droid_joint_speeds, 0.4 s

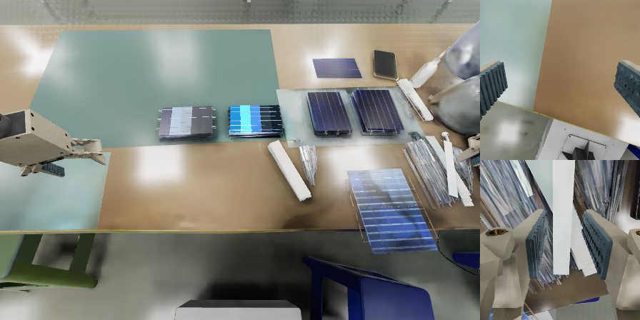R joints 55 59 84 42 -3 61 -10, 641 -601 71, 0 -1 -100, -35 -94 1, 27. L joints -82 65 37 -113 -111 64 -92, 580 337 134, 16 6 -98, 34 -94 0, 76. Base. Head 0 62. Camera 382 0 542, 47 0 -88, 0 -100 1

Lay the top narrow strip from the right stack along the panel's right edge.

[-0.01, 0.00, 0.00, 0.01, 0.00, -0.02, 0.00, 0.66, 0.00, 0.00, 0.00, 0.00, 0.00, 0.00, 0.00, 0.00, 0.000, 0.000, 0.000, 0.00, 0.00]
